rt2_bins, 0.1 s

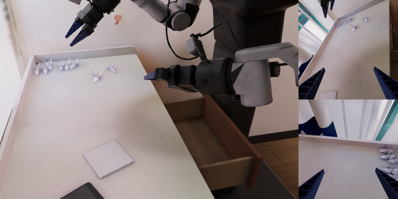R 533 -204 189, 79 15 -60, 17 -99 -3, 103. L 284 122 152, 51 -78 -35, -80 -30 -52, 103. Camera 478 771 516, -21 -82 -53, -97 24 0

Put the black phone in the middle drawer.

0 128 128 128 128 128 128 0 130 128 125 127 136 127 1
